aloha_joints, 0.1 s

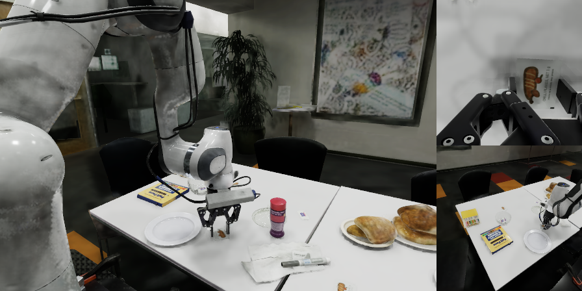R joints -8 30 3 -137 -6 167 -50, 479 -35 10, -1 0 -100, -75 66 1, 51. Camera -108 -440 509, 79 54 -28, 56 -83 -3
[-0.143, 0.530, 0.049, -2.388, -0.102, 2.918, -0.877, 0.59]

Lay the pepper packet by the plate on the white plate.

[-0.138, 0.529, 0.043, -2.393, -0.109, 2.913, -0.874, 0.56]
